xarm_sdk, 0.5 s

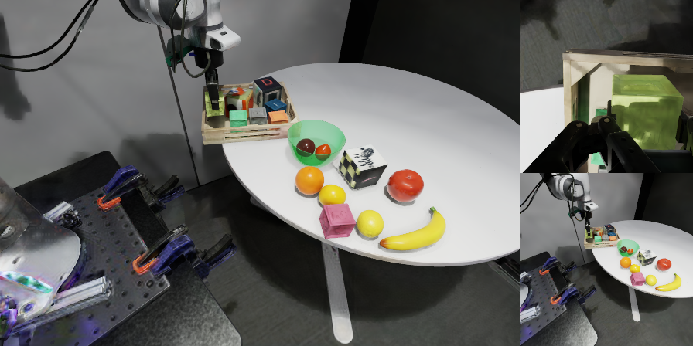R 514 222 97, 0 1 -100, 52 85 0, 51. Camera 155 -388 493, 47 53 -71, 75 -66 0
arm.set_servo_cartesian([514.3, 221.7, 97.0, 179.8, -0.4, 148.7])
arm.set_gripper_position(491)

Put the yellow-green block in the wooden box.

arm.set_servo_cartesian([518.2, 226.0, 97.8, 180.4, 0.0, 147.2])
arm.set_gripper_position(109)
